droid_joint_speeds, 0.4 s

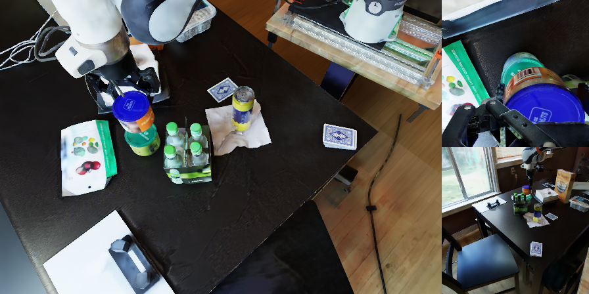R joints -33 54 10 -64 -9 116 -57, 680 -344 170, -2 1 -100, -57 82 2, 80. Camera 892 80 731, -37 -28 -89, -60 80 0

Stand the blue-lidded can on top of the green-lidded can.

[0.01, 0.12, -0.02, 0.00, -0.02, 0.14, 0.01, 0.54]
